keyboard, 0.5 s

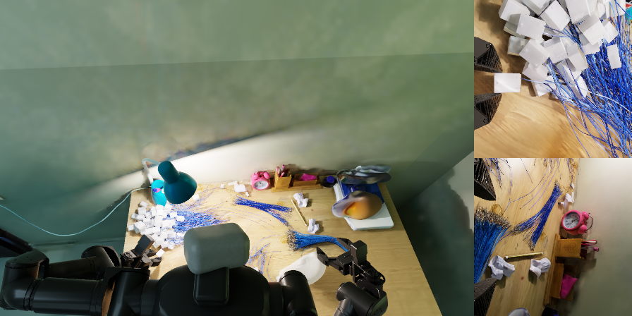R 401 1167 371, -33 58 74, 92 2 39, 92. L -327 1350 357, 32 86 38, 77 0 -64, 24. Camera 1388, 2 83 56, 100 -3 0

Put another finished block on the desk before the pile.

L> d1 r6 s2 e4 x24
